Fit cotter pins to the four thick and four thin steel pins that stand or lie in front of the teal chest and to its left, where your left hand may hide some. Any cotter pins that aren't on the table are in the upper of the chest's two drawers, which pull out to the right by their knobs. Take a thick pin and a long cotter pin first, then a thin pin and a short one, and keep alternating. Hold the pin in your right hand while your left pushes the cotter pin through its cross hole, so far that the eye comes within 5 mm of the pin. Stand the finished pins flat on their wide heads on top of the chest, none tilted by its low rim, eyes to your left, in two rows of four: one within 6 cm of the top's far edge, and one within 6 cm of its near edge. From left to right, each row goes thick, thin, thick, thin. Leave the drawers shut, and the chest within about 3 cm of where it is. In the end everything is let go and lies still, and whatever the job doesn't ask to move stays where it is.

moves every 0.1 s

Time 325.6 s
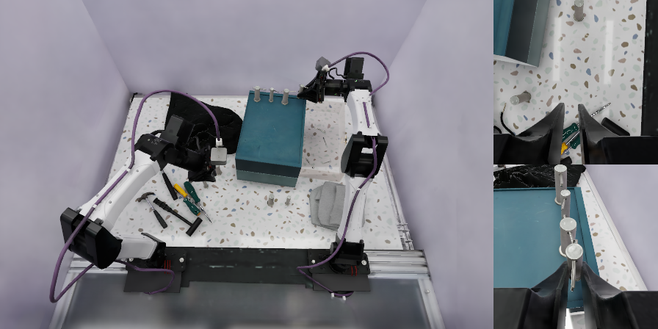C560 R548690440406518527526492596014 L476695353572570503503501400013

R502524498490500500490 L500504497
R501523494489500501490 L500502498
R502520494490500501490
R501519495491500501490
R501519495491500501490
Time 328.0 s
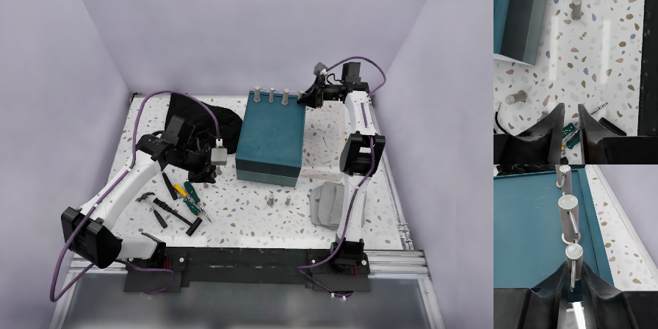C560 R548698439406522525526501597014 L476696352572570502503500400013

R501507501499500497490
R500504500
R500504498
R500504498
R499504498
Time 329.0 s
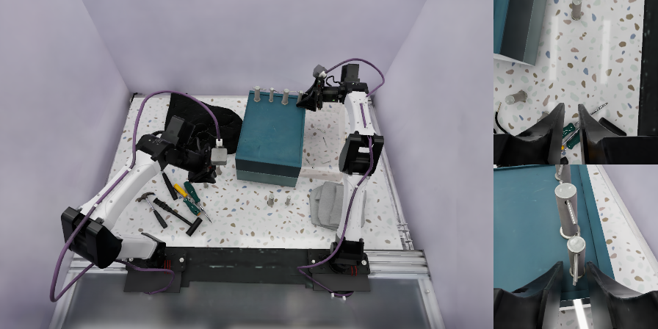C560 R549701439406522525526501597027 L476696352572570502503500400013

R499496500
R500497500
R500497500
R499497500
R499497500
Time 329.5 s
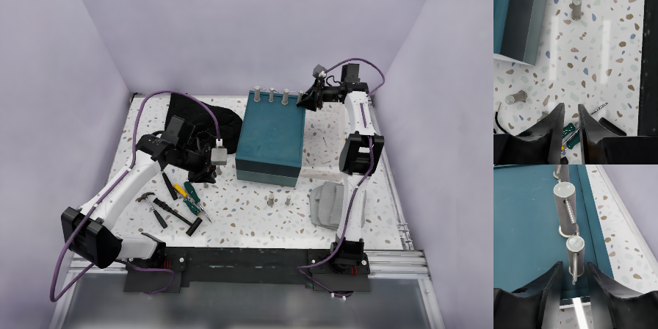C560 R549701439406524526527500596027 L476696352572570502503500400013

R502496499
R506496499
R508495498
R510494497
R519491493500501501500
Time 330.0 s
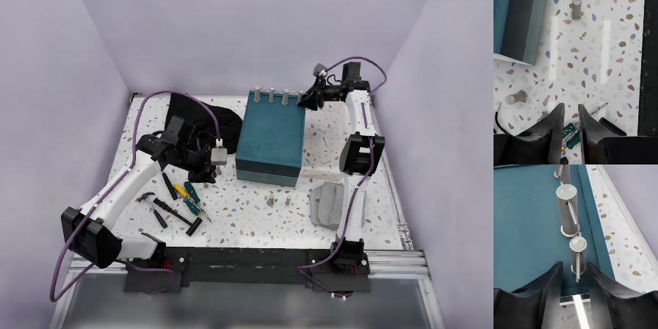C560 R550699438407526526528501596028 L476696352572570502503500400013

R527490489499503501500
R533487480497507498500
R534480472496510496500
R527479476498509495500
R525477477498511493500
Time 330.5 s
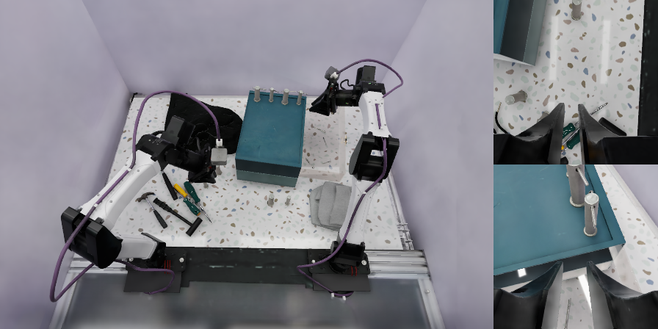C560 R561697430412533534537506593028 L476696352572570502503500400013

R522479476497512491500
R516487479496510494500
R518486477496511492485
R519489473494512491485
R515501465491513489489
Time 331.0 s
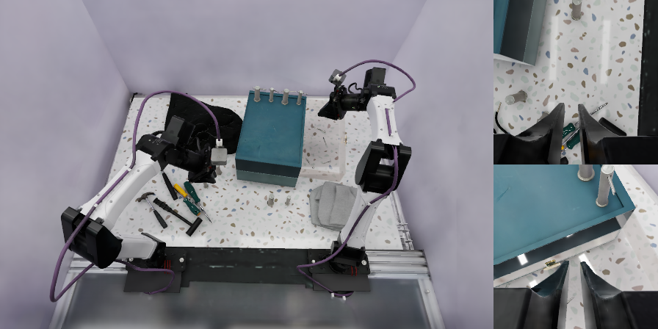C560 R566694418422548541551509586013 L476696352572570502503500400013

R511506461489513488500
R507505470492510491500
R502509474492509491500
R498515473491509491500
R496516476492508492500
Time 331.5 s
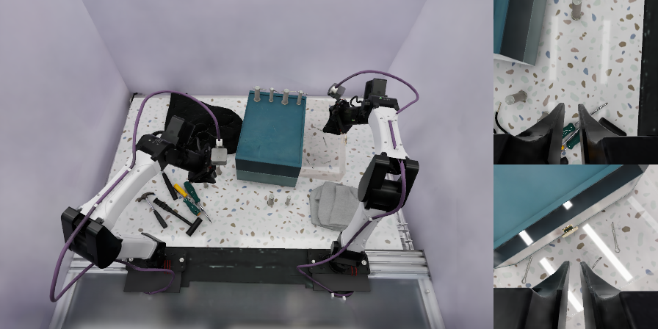C560 R569700403436565542563513576013 L476696352572570502503500400013

R491514475492508491500
R490511477493510491500
R492509483495509493500
R490511481493511492500
R489511482493512492500
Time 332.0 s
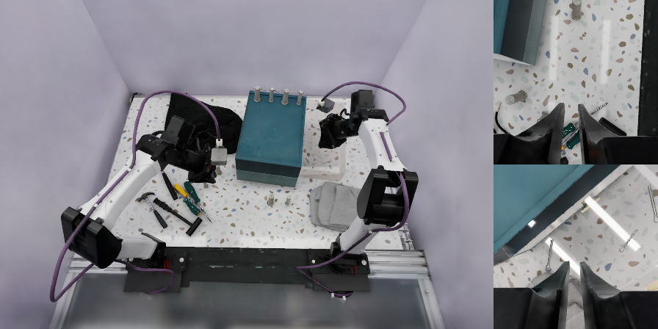C560 R565706391450578538573514567013 L476696352572570502503500400013

R490510486494510494500
R488511488495510495500
R490510493496510496500
R490513493496509496500
R490510495497508497500
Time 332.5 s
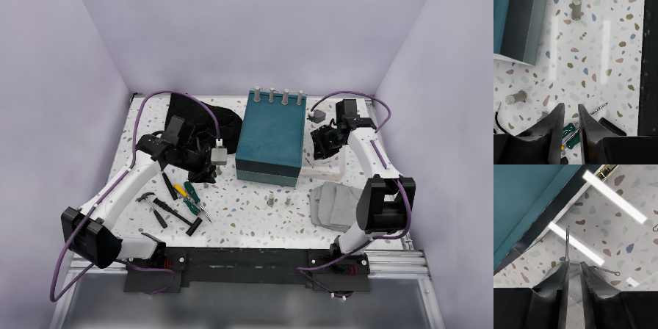C560 R561712383462586534580513558013 L476696352572570502503500400013

R491505500499506499500
R493504504501505500500
R493504507502504501500
R492505507502502501500
R490505507
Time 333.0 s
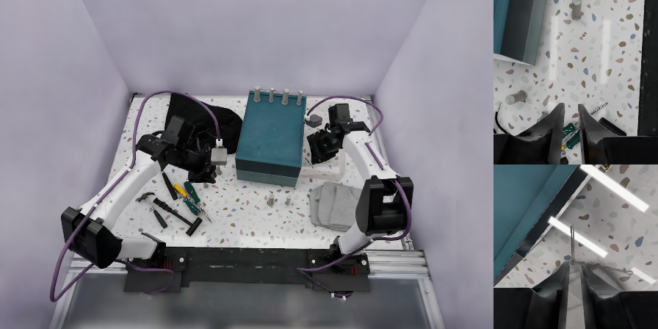C560 R560715381467588533584512553013 L476696352572570502503500400013

R490504508502501502500
R490505508
R491503508502501502500
R493502508502500502500
R494500508502500503500
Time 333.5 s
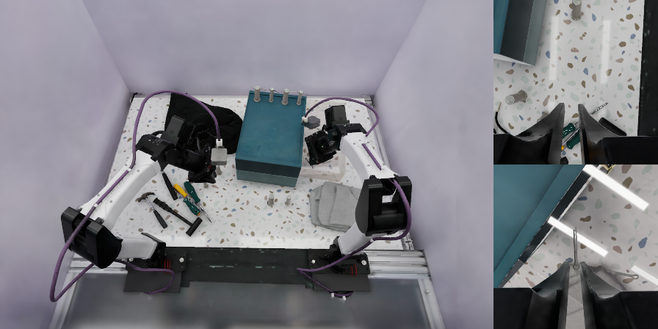C560 R559717381468589533585511551013 L476696352572570502503500400013

R494500508502500503500
R494500507502499503500
R494500507502499503500
R494500506
R495501504
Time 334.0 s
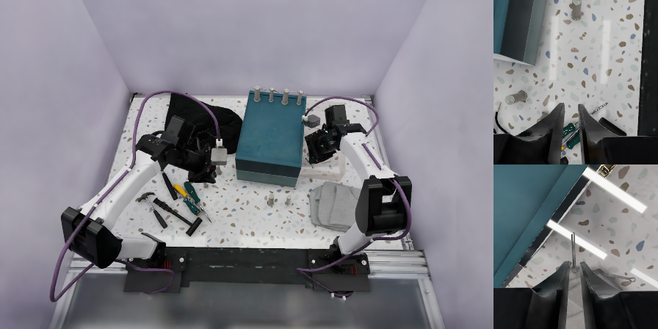C560 R559717382468588535585511551013 L476696352572570502503500400013

R495501502
R496502501
R497502500
R498502500
hold
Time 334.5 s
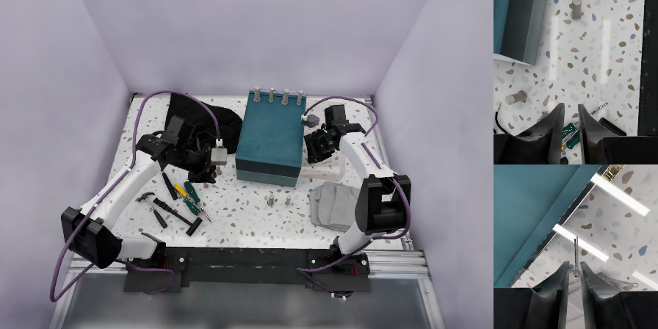C560 R558717383466587535585513552013 L476696352572570502503500400013

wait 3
R501501501
R502504501500499499500
R502506501
R502508501
R503510499
R504514496
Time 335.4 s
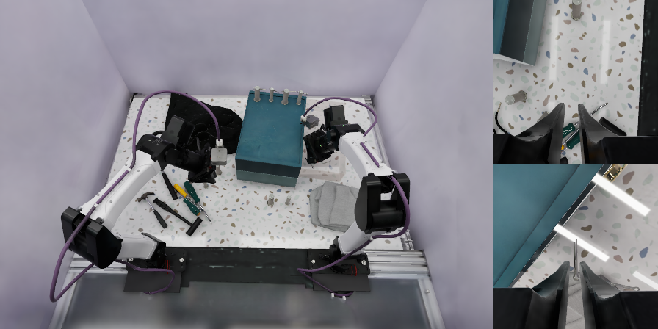C560 R557719383466587534584513552013 L476696352572570502503500400013

R504512496
R503507498
R505507497
R505507497
R506507497
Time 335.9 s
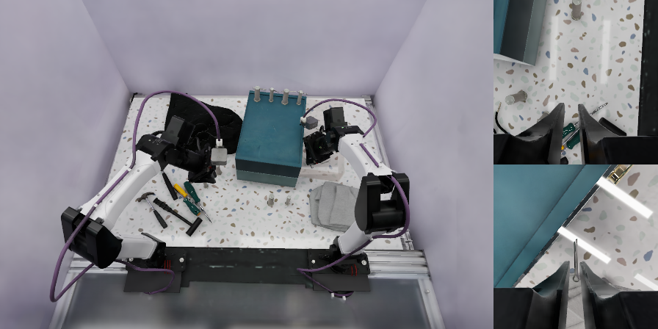C560 R557720383464587534584514553013 L476696352572570502503500400013

R506507497
R507507497
R506507497
R506507497
R506507497
R506507497
R506507497
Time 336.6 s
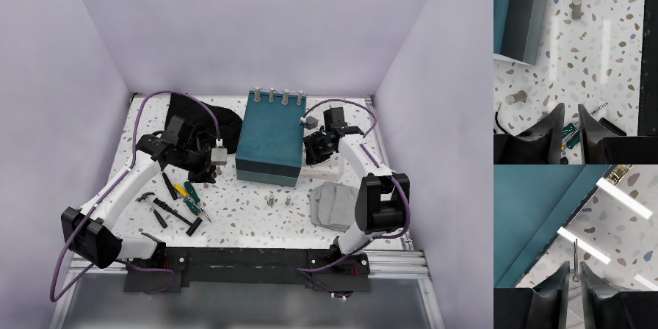C560 R557720383463586535584514553013 L476696352572570502503500400013

R506507497499499497487
R506507497499499497487
R505506496499499498494
R505506495
R505506495
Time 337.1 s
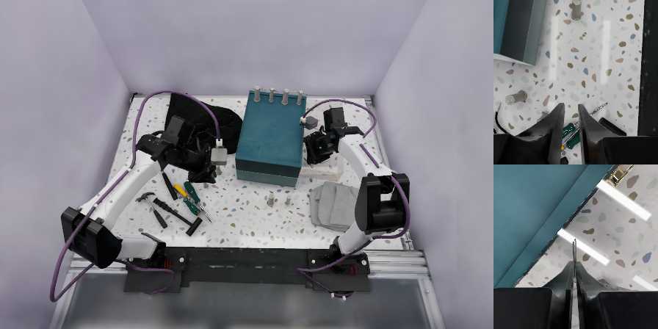C560 R557720383463586535583514554004 L476696352572570502503500400013

R505506496498500498500
R504501496498500497497
R503496498498500498497
R507483497498501498497
R511470496497503498497
R514451489498504499497
R516437483499506501497
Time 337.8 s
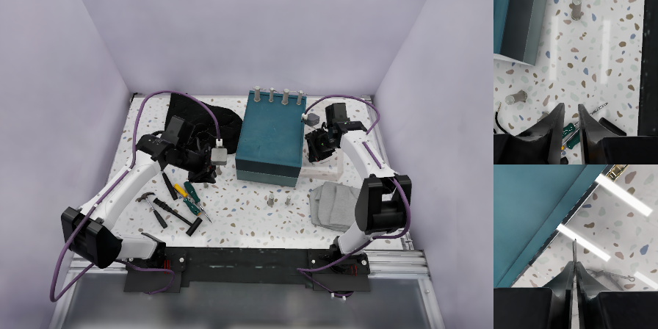C560 R558714382464587533584515552004 L476696352572570502503500400013

R515434466499508502497
R511431453500508504497
R501441446500507503497
R495453447499506501497
R490465450498505500497
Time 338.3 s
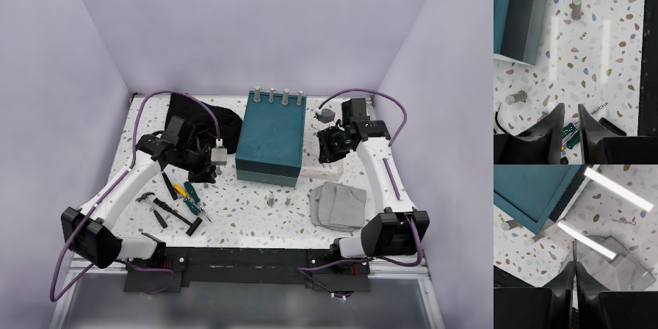C560 R560694368465586537587515547004 L476696352572570502503500400013

R486486454498505497497
R484501458499506494497
R485514461499508492497
R490525469499513494497
R495530479501517496497
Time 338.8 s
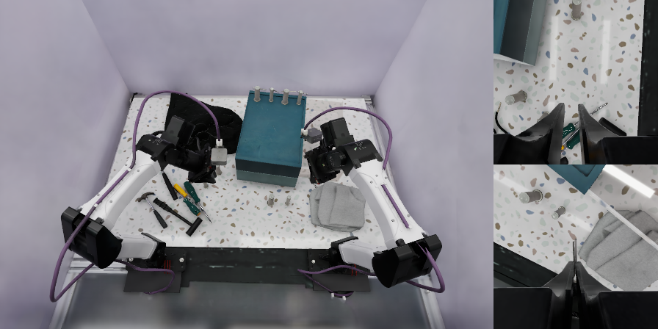C560 R552699351472590533588511546004 L476696352572570502503500400013

R497533485503521499497
R497532489505522501497
R496531493506523502497
R495531495506523503497
R497518502506519503497
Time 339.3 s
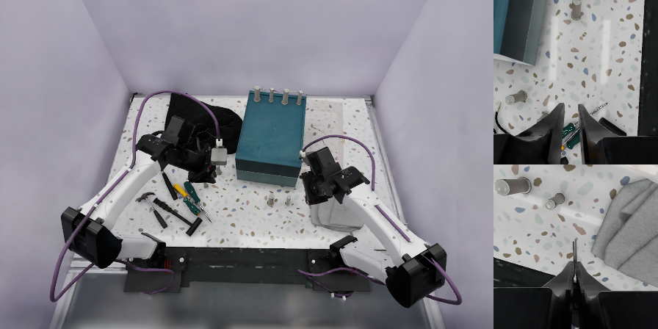C560 R550715341481592535596510527004 L476696352572570502503500400013

R496519502507518504497
R495521502507519504497
R495531496507520504497
R496520499506516503497
R495517503507515503497
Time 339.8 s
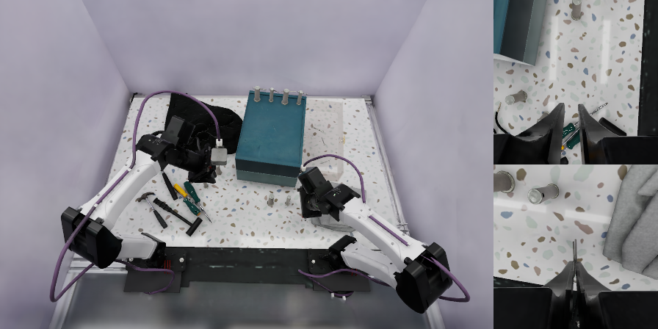C560 R549728336485591538599511513004 L476696352572570502503500400013

R494513507508514504497
R494517504507512503497
R496515503506511502497
R496508507507510503497
R496505509507508502497
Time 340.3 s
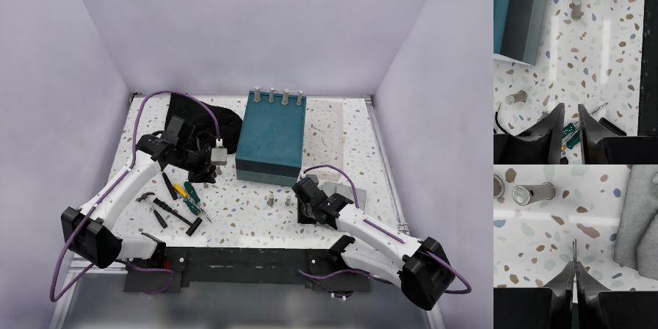C560 R547735334488590542599512504004 L476696352572570502503500400013

R496504508506507502497
R496504508505505501497
R497505507505504500497
R498506506504504500497
R498505506504504500497
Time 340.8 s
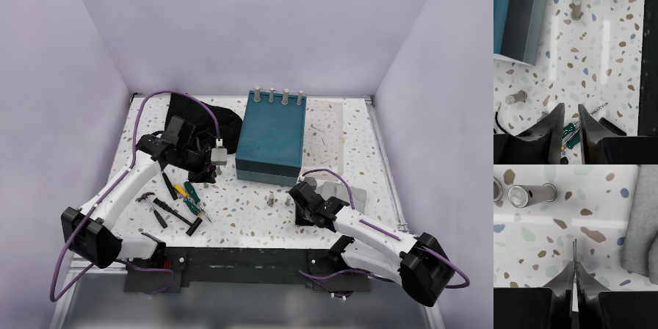C560 R546739334487589544599513503004 L476696352572570502503500400013

R499503506504504500497
R499501507504504500497
R500499507504503499497
R501498507504503499497
R502497506504503499497
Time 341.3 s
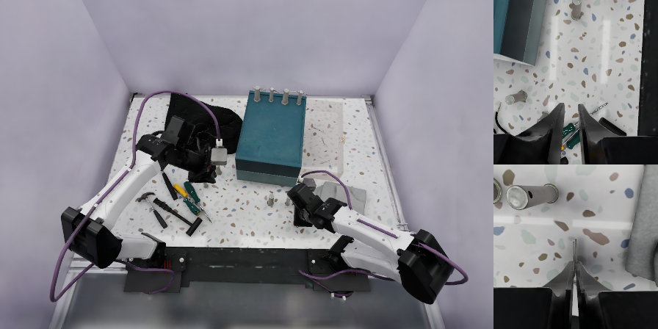C560 R545740334487589544599513502004 L476696352572570502503500400013

R502497506504503499497
R502497506503503499497
R502497505503503500497
R501498504
R501498503
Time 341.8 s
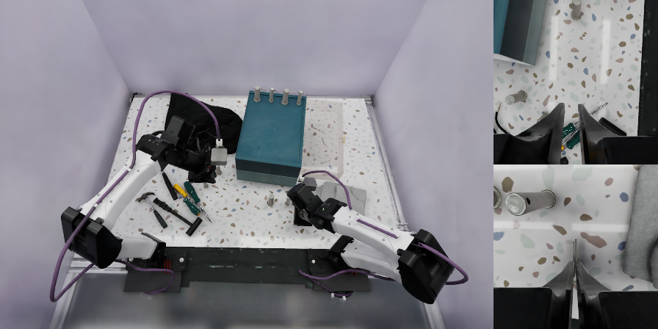C560 R546740335489588547599512500004 L476696352572570502503500400013

R500498502
hold
hold
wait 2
R499504499
R499509499499499500497
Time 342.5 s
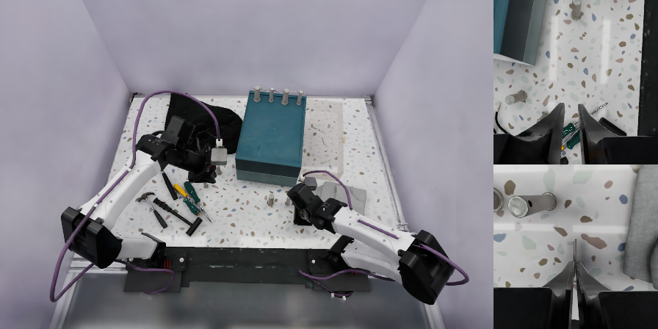C560 R545740336489587548599513500004 L476696352572570502503500400013

R499511499
R500511499
R499507499
R499504499
R499503499
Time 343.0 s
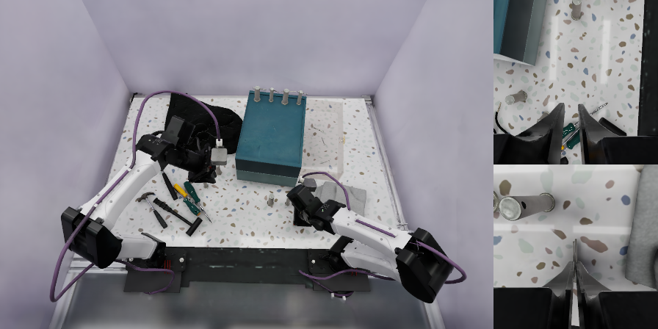C560 R545742336489587548599513500004 L476696352572570502503500400013

R499503498
R500503498499499499515 L509503496500493499500
R500503498499499499515 L518506493500486498500
R500502499499499499513 L526512492501479497500
R501502499 L532513496502474496500
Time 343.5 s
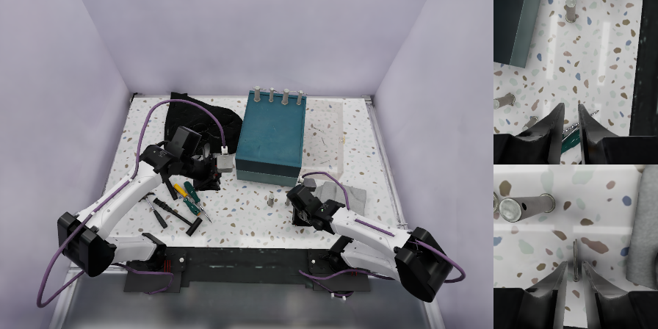C560 R545742336489587548599513500017 L480700346571570506510498401013

R501499498 L534514505503469495500
R501496498 L536516510503466495500
R501494498 L538515512504464494500
R501491498 L540513513505464493500
R501491498 L531505516505469493500
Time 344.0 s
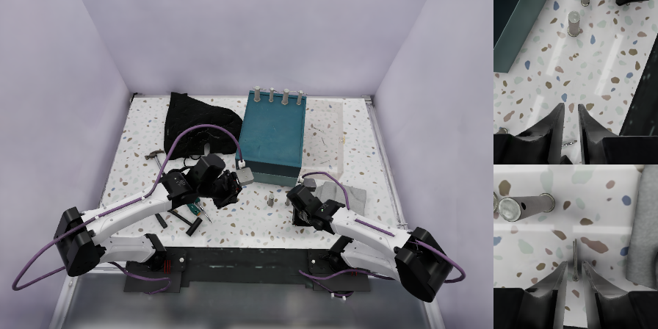C560 R545742336489587547599512500017 L493710341567570526536499407013

R504481500500500499500 L532507516504470493500
R506470502502500500500 L533508514504470493500
R505466504 L531509511504473493500
R513461507506500500500 L533512505503474494500
R523462507507500498500 L533510507504473493500
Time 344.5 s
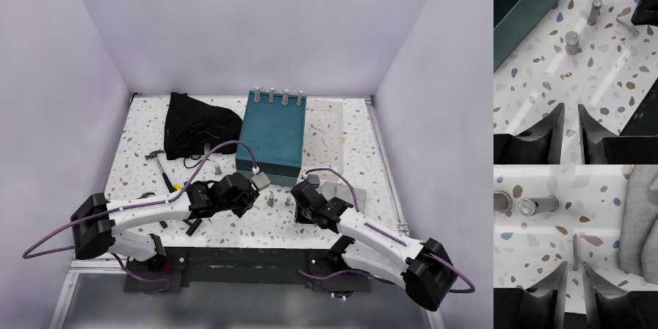C560 R547734337488586550599514500017 L505717339559570541557500418013

R530462507508499497500 L536509506504473493500
R533459508510498496500 L539505505504474492500
R533459508511497495500 L542497508505473490500
R533460507511496495500 L544493509506473489500
R522470503507495496500 L533490510506478489500
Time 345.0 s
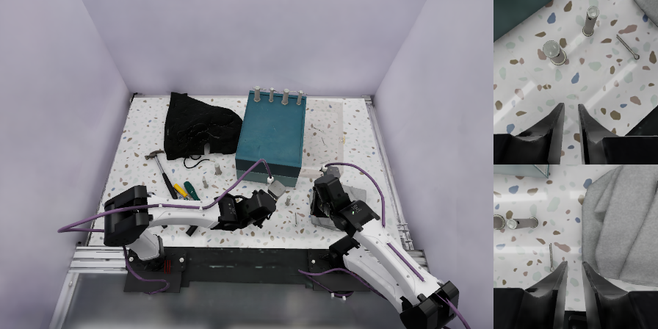C560 R560721341493578563599511497017 L517726335548570553574501432013

R522470503507495497500 L529492509506479491500
R522468504508494497500 L527493508505478492500
R528461507510495498500 L533495506505476492500
R528456508513494498500 L534500502505475494500
R525454508514490498500 L529504502505473496500
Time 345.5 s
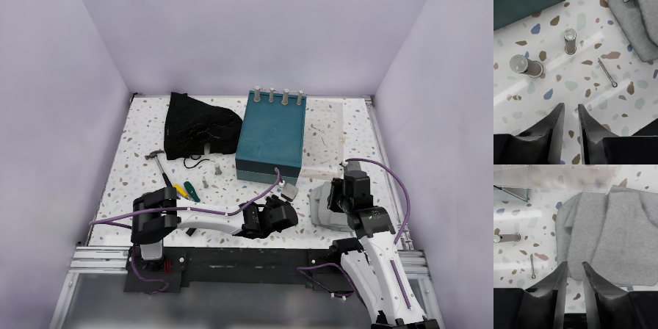C560 R572711343498571571599509494017 L529729334540567562585498448013

R516461506512488497500 L521502505506475497500
R511464506511487497500 L520502505506473498500
R507467506510487498500 L518502505506472499500
R502473505508488499500 L514499506507476499500
R498479504506491499500 L508502505507477500500
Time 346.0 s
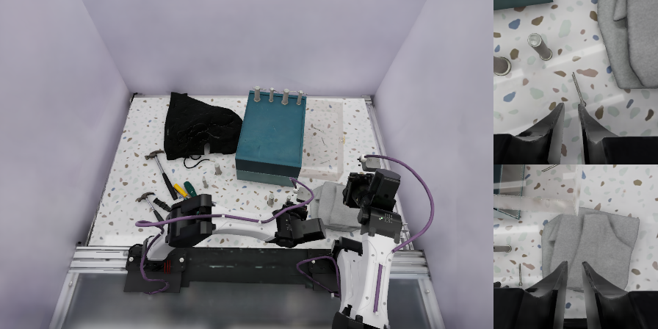C560 R581702345498564577600506497017 L541733332524567570595497470013

R491485502505490499500 L501503505507479502500
R490487502504492500500 L505502506507480501500
R493486501504494500500 L503501506507483501500
R494487501504495500500 L497502506508486503500
R495488501504496500500 L494497507508490502500
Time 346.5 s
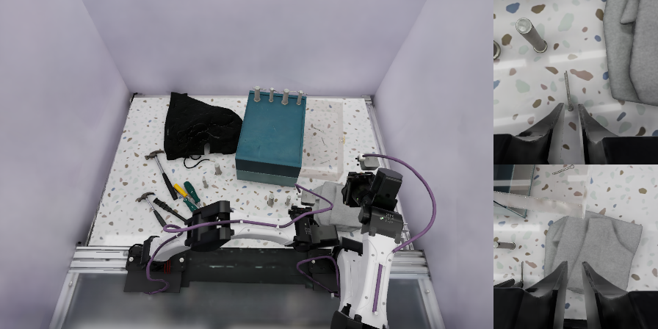C560 R579700345493562578600506504017 L545737331511567573599497488013

R497492501502498500500 L494494507508493502500
R498496500 L493492507508495501500
L497491507508497500500
L499491507508497500500
L499491507508498500500
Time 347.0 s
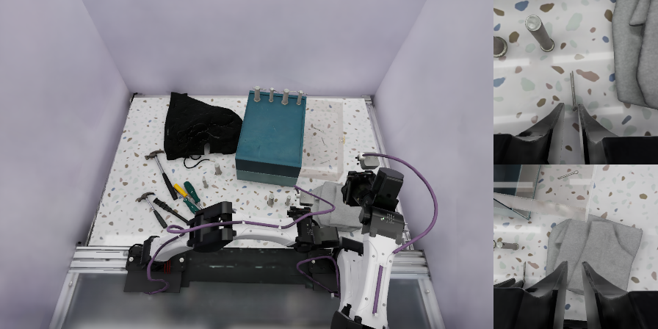C560 R579698345492561579600506506017 L544737331507566575600499491013

L500492507507498500500
L499494506505499500500
L499496505504499500500
L500498503
hold
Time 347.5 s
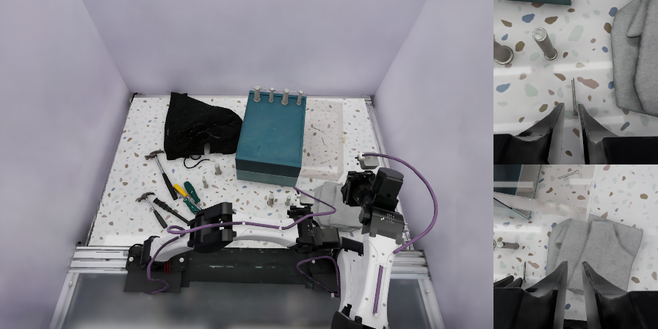C560 R579698345492561579600506506017 L544735333507562579600499493013

hold
hold
hold
hold
hold
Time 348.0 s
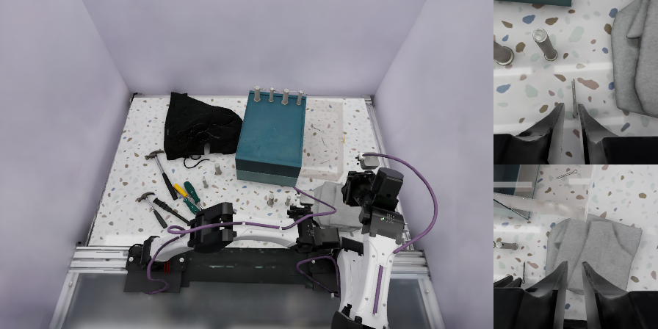C560 R579698345493561579600505505017 L544735333506561579600499493013

L501503500495501501500
L501506501492502501500
L502508501489503501500
L502511498487504502500
L503511500485504502500
L504511499485504502500
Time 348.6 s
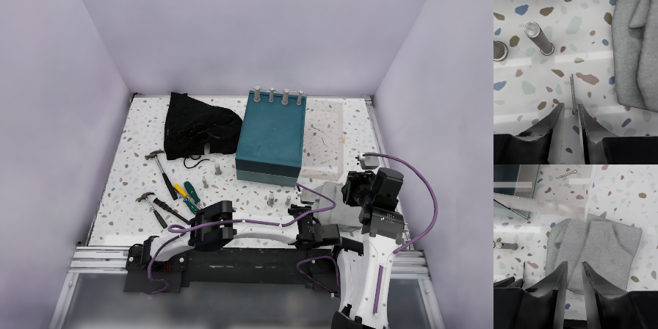C560 R579698345493561579600505505017 L544737333507568573600500490013

L504512497488504501500
L503513494491504501500
L501514494494504501500
L500516495495503501500
L499519496496502501500
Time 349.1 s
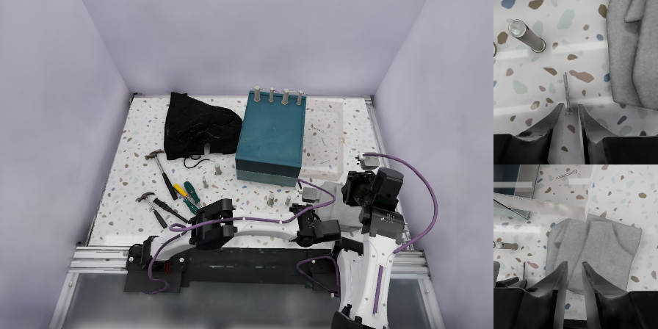C560 R579698345493561579600505505017 L546739332509572569599499488013

L497522497496502502500
L496521497496502503500
L496517497496502502500
L497512497496502502500
L497510497496502502500
